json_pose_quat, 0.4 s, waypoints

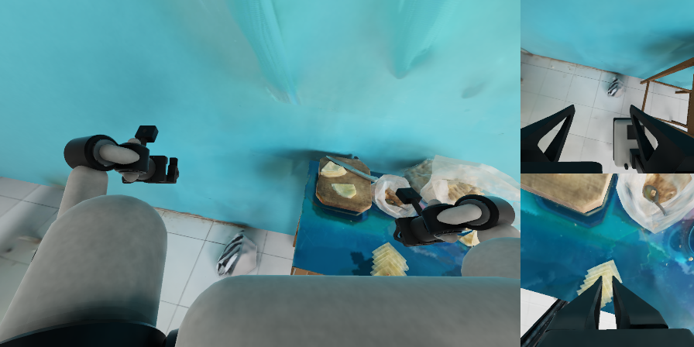R 353 -331 85, 30 1 -95, 9 -100 1, 15. L 481 345 197, 58 1 -82, 1 -100 0, 89. Base. Camera 63 61 633, 70 0 -72, 1 -100 0
{"right": {"position": [0.353, -0.331, 0.085], "rotation": [0.000, 0.988, 0.044, 0.151], "gripper": 0.015}, "left": {"position": [0.481, 0.345, 0.197], "rotation": [0.004, -0.953, -0.004, -0.303], "gripper": 0.089}, "base": [0.000, 0.000, 0.000]}

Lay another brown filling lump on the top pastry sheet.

{"right": {"position": [0.395, -0.354, 0.087], "rotation": [0.012, 0.986, 0.005, 0.163], "gripper": 0.016}, "left": {"rotation": [0.003, -0.953, -0.004, -0.302]}}
